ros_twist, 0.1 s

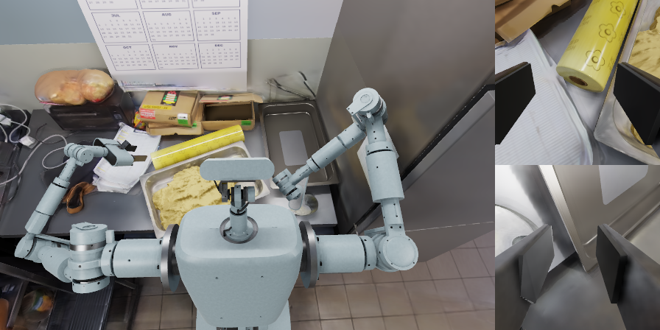R 389 -271 152, 54 -31 -79, 77 -22 61, 38. L 551 457 171, 46 -46 -76, -70 -72 1, 70. Camera -198 -9 1271, 52 -2 -85, -2 -100 1

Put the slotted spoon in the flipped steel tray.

right_twist: {linear: {x: -0.069, y: 0.042, z: -0.102}, angular: {x: -0.28, y: 0.61, z: 0.33}}
right_gripper: {position: 0.038}
left_twist: {linear: {x: 0.000, y: 0.000, z: 0.000}, angular: {x: 0.00, y: 0.00, z: 0.00}}
left_gripper: {position: 0.070}
